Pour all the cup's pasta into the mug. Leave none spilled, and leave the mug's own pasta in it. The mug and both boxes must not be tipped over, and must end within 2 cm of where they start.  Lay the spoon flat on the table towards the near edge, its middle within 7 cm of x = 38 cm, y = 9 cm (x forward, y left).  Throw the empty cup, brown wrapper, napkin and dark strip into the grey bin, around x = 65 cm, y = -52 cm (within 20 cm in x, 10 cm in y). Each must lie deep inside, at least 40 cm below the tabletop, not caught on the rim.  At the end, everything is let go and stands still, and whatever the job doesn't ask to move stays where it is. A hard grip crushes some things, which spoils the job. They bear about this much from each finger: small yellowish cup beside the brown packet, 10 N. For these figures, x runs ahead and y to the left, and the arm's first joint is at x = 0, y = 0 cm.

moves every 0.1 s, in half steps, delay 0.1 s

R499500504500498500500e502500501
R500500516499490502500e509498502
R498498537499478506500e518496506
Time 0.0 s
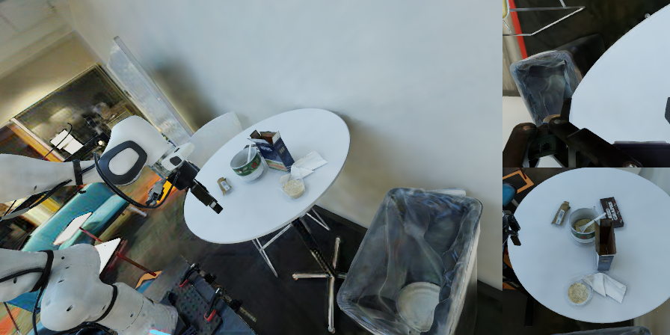C530 R415597382522596481451527583087e307490334

R498498562498464511500e529494512
R499496586499450515500e543492519
R497496610498440519500e555492526
R492498627499430521500e563492535
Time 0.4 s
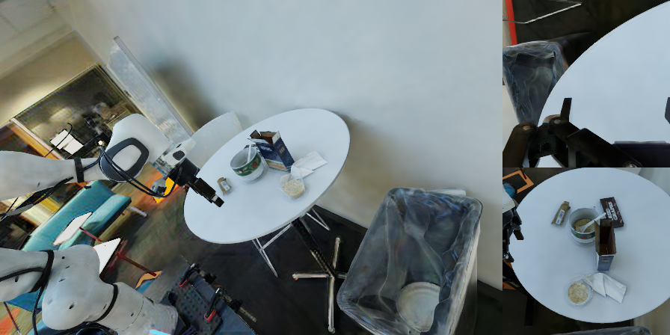C530 R414597391521597485434526570087e310490335

R487500639497422523500e570492543
R479502649498416525500e571494551
R472502652496412526500e571498558
R462504657498410525500e570500564
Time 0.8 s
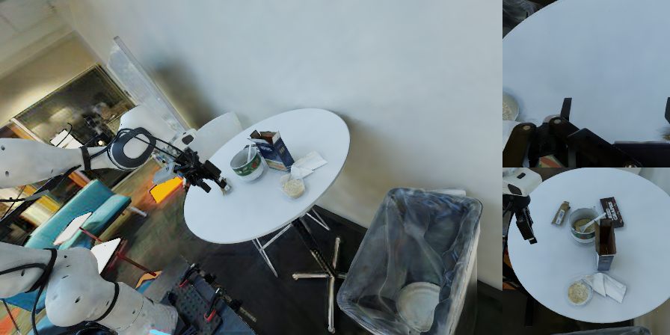C530 R410597411516598492409518538087e318489340

R454506656497410523500e565504567
R449506653499412523500e559506568
R445508644501414520500e553508568
R444508632501420520500e544510568
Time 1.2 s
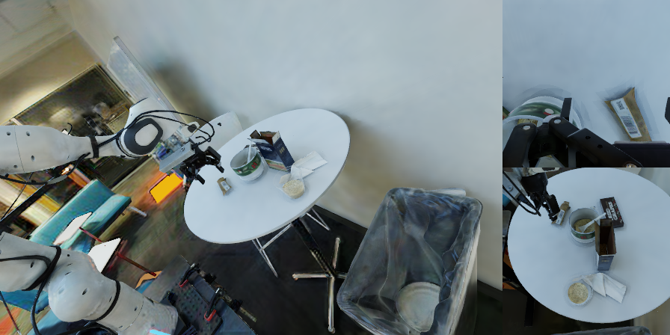C530 R401599433509600497401509495087e325489348

R447506617502430518500e537512561
R455504599501440514500e531512554
R463502580501452512500e525510546
R474500557500466510500e518508533
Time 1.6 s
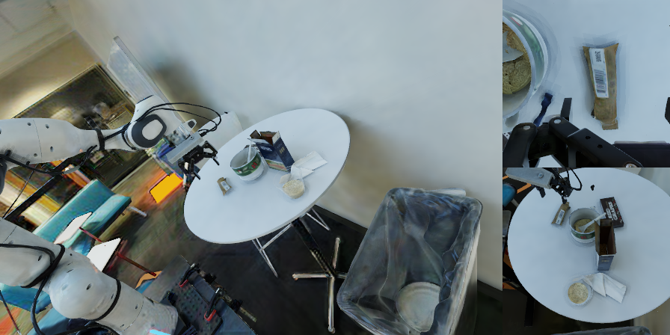C530 R394600448503600500407503464087e329490355

R486496536502480508500e513506522
R494494520501488506500
R499492513501494504500
R498492509
